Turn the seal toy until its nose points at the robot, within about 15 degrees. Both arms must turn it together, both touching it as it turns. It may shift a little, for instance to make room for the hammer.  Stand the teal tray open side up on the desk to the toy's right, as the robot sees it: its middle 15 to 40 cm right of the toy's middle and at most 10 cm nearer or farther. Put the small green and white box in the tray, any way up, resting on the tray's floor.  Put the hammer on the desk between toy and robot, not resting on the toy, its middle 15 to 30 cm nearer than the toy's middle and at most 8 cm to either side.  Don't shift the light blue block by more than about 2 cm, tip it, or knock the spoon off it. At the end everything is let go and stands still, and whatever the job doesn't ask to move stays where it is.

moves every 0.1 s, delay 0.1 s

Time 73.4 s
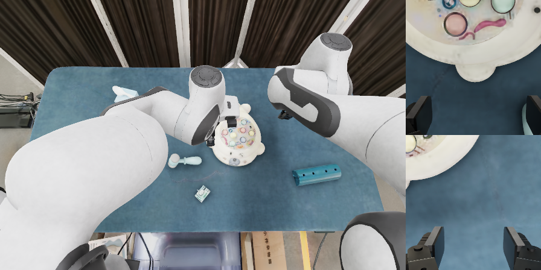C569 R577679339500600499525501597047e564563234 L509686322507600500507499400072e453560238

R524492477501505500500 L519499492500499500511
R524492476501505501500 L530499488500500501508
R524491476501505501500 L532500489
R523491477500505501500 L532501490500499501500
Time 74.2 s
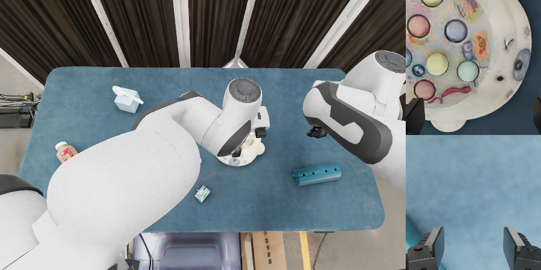C569 R599672318500600499541501591047e564555218 L533685312505600501509501400083e461563237

R523491476501505501500 L532501489499499501500
R524491478500505501500 L531500489
R524491478500505500500 L532499489499499501500
R523491477500505500500 L533499489499499501500
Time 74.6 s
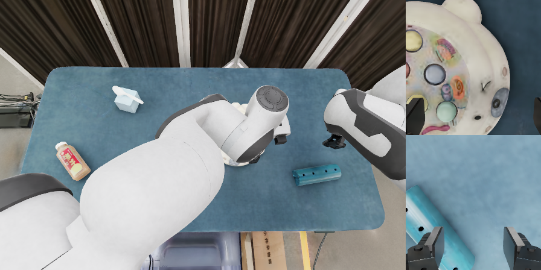C569 R608668309500600499547501588047e563552212 L545685307505600501511500401083e465565236

R523491476501505500500 L532500489500499502500
R524491476501505501500 L532500489
R524491477500505501500 L532500488500499501500
R524491477500505501500 L531500489499498501500
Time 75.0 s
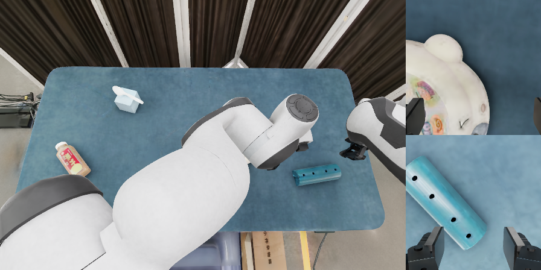C569 R620664298500600499555501583047e562551206 L559685301503600501512501401083e472570236

R523491478500505500500 L532500490
R524490477501505500500 L533500489
R524491476500505500500 L533500488499499501500
R525491476500505500500 L531500489
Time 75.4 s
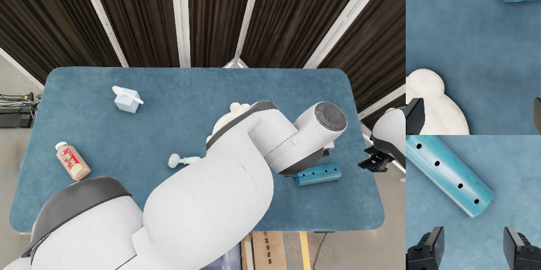C569 R630661288500600499562500579047e562550202 L572685296502600500514500401083e478575236

R524491477500505500500 L532499489499499501500
R524491478501505500500 L532499489
R523491478500505501500 L531500489500499501500
R514494486 L520501494
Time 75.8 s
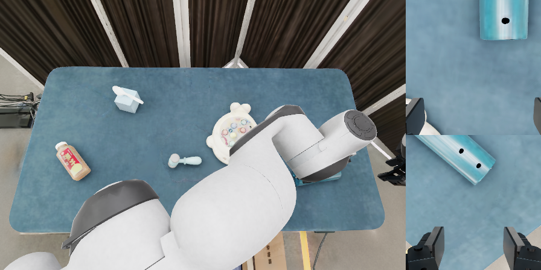C569 R638658279500600500567500574047e562549199 L583684291501600500515500401083e484580236

R512495490500502500500 L516500495
R511495492501502500500 L514499496499499501500
R515495488501503500500 L518499494
R512495489 L516501494
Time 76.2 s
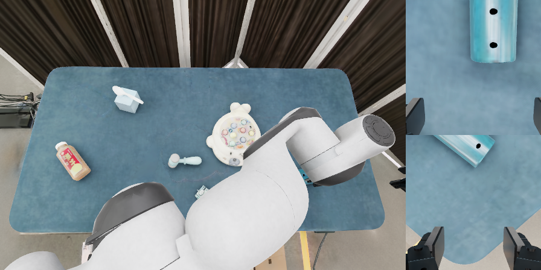C569 R644656274500600500570500571047e562549198 L591684289500600500516500401083e488585235

R507496494500501500500 L511501497
R505497496 L507500499
R507497495500502500500 L508500498
R507498495 L508501497
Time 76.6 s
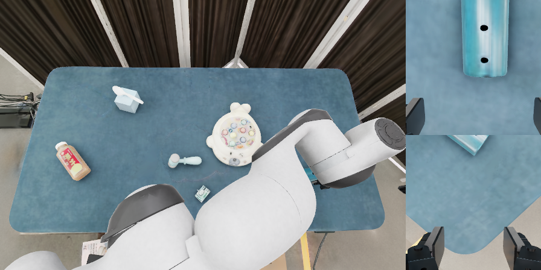C569 R646655272500600500571500570047e562549197 L593684288500600500516500401083e490588235

R506497496 L507501497499499500500
R505497497500501500500 L506500497
R505498497 L506500498
R503498498 L504501499
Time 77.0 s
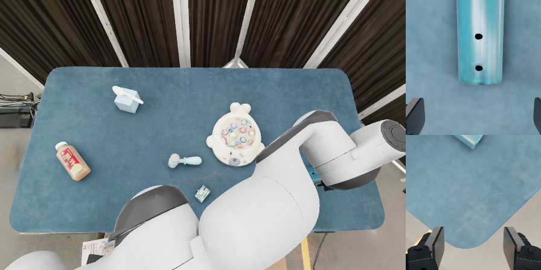C569 R648654270500600500572500569047e563549197 L596684287500600500516500401083e491590235

L502501500
hold
hold
hold
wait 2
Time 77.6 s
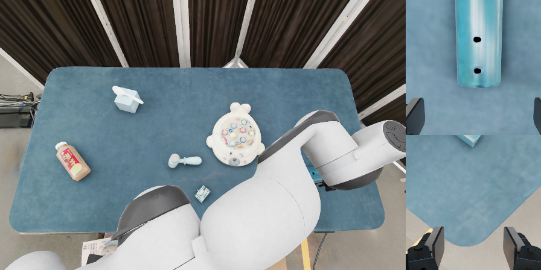C569 R648654270500600500572500569047e563549197 L596684287500600500517500401083e492591235

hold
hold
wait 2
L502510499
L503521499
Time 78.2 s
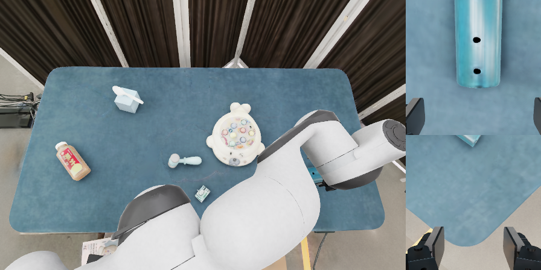C569 R648654270500600500572500569047e563549197 L596685287500600499516499401083e492593236

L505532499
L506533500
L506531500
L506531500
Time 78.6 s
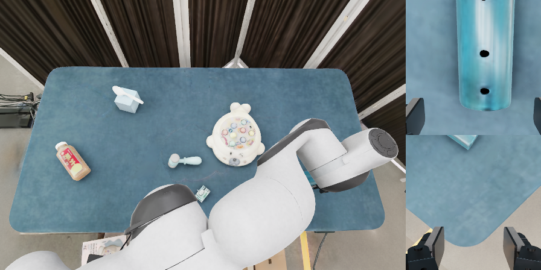C569 R648654270500600500572500569047e563549197 L598698286500600499516499401083e495599237

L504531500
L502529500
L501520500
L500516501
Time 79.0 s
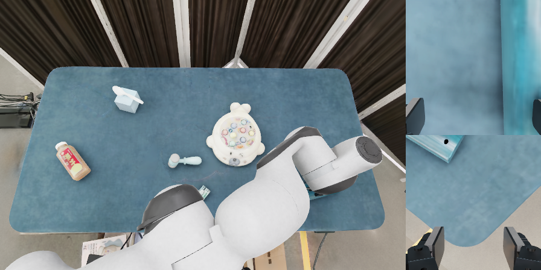C569 R648654270500600500572500569047e563549197 L599710286500600499516499401083e497606238

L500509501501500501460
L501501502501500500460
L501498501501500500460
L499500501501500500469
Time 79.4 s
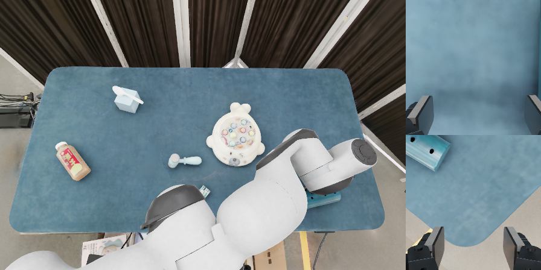C569 R648654270500600500572500569047e563549197 L599712286500600499516499401055e498607238

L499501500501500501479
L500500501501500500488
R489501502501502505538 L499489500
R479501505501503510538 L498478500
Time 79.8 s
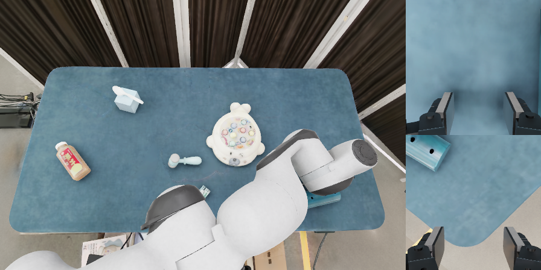C569 R647654270498600500573501568050e563549197 L599711286500600500516500401039e496605238

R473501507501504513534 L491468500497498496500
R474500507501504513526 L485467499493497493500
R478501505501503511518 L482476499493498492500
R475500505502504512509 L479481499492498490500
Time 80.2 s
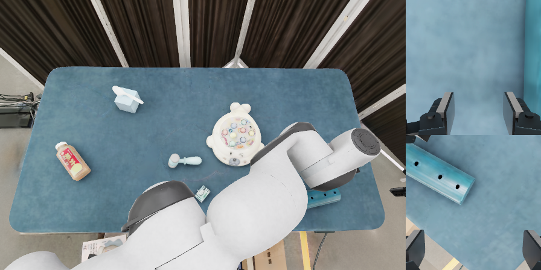C569 R635654273478597503575515564084e564549198 L594697287509599493520491402039e489591240

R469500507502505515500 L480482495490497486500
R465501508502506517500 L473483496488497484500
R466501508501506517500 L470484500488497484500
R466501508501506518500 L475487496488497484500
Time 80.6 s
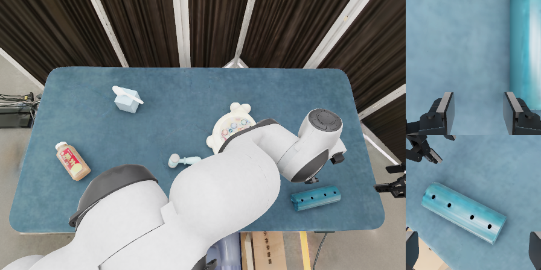C569 R622655276458591507575530559085e565550199 L585691287528594480521474406039e478580243

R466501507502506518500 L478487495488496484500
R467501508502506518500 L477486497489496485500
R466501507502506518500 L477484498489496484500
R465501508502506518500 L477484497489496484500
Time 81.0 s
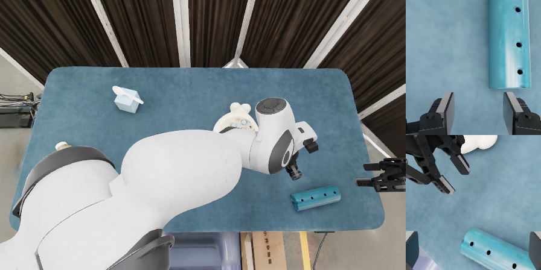C569 R608655279436576514569548554085e567550202 L576685286549581468519454413039e465573248

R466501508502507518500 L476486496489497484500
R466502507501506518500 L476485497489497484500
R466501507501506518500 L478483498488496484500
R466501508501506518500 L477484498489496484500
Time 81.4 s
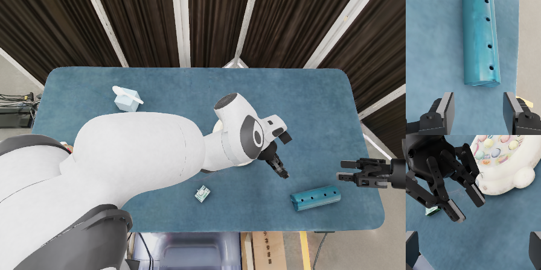C569 R592655283419553523557566549085e570551204 L565678286569559458510435425039e452569252

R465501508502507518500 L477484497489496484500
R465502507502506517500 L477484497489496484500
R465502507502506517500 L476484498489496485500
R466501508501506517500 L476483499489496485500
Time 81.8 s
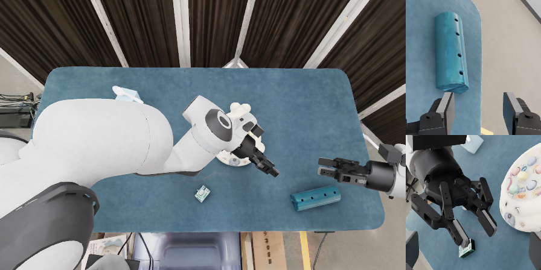C569 R579655286411533531544576547085e571553207 L557673285580539455501423436039e444567254

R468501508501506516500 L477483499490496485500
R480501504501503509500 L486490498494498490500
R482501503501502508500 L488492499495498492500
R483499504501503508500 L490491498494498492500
